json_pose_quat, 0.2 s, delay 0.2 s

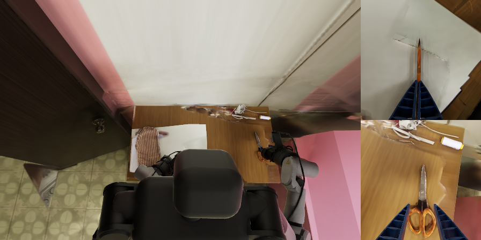R 285 -408 79, 48 13 -87, 26 -96 0, 41. L 203 51 25, 39 -41 -83, -73 -69 0, 3. Camera 41 23 1220, 32 2 -95, 2 -100 -1
{"right": {"position": [0.285, -0.408, 0.079], "rotation": [0.035, -0.957, -0.129, -0.256], "gripper": 0.041}, "left": {"position": [0.203, 0.051, 0.025], "rotation": [0.119, 0.878, -0.378, 0.271], "gripper": 0.003}}

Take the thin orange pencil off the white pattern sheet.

{"right": {"gripper": 0.042}, "left": {"position": [0.205, 0.052, 0.070], "rotation": [0.119, 0.877, -0.377, 0.274], "gripper": 0.000}}
